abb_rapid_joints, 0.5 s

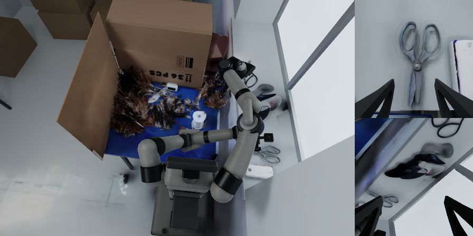R joints -112 22 -92 -59 16 68 -82, 512 -263 520, 12 -38 -92, 70 -63 35, 89. L joints -25 -33 -70 -89 13 80 -14, 233 -388 306, -1 -63 -78, -100 4 -2, 58. Camera -194 48 1392, 46 2 -89, 7 -100 1
T_ROB_R: MoveAbsJ [-112.0,22.1,-92.3,-59.2,15.9,68.5,-81.5], vmax, fine, tool0;
T_ROB_R: g_MoveTo 89.4;
T_ROB_L: MoveAbsJ [-25.1,-33.3,-70.3,-88.8,13.4,80.1,-14.0], vmax, fine, tool0;
T_ROB_L: g_MoveTo 58.3;

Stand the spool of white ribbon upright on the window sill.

T_ROB_L: MoveAbsJ [-18.2,-13.3,-67.5,-107.9,17.8,76.6,-1.8], vmax, fine, tool0;
T_ROB_L: g_MoveTo 90.0;
